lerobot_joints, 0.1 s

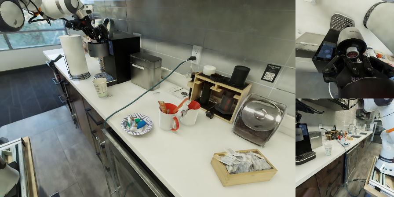R joints 35 30 7 -69 -18 125 28, 649 502 312, 44 15 -88, -32 95 0, 49. Camera 256 -573 510, 54 66 -53, 78 -62 2
{"j1.pos": 35.2, "j2.pos": 29.7, "j3.pos": 7.5, "j4.pos": -69.2, "j5.pos": -18.0, "j6.pos": 124.7, "j7.pos": 28.0, "grip.pos": 56}

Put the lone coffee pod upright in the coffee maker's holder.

{"j1.pos": 35.2, "j2.pos": 29.8, "j3.pos": 7.4, "j4.pos": -69.8, "j5.pos": -18.3, "j6.pos": 125.4, "j7.pos": 28.4, "grip.pos": 34}
